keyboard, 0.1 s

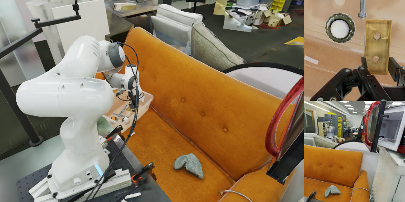R -125 938 1067, 2 100 -8, 33 7 94, 39. Camera 1030, 0 63 78, 100 0 0

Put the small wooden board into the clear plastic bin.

> f8 x38
